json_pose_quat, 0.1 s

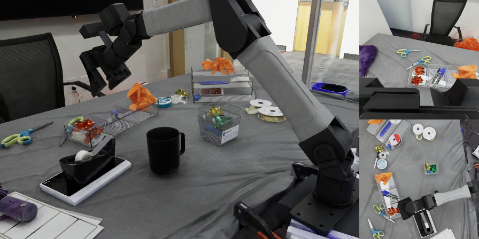R 612 116 173, 77 19 -61, 26 -97 2, 65. Camera -168 542 440, 68 -62 -39, -68 -73 -2
{"arm": {"position": [0.612, 0.116, 0.173], "rotation": [0.049, -0.889, -0.123, -0.438], "gripper": 0.065}}

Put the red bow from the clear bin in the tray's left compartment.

{"arm": {"position": [0.597, 0.117, 0.181], "rotation": [0.053, -0.900, -0.112, -0.418]}}
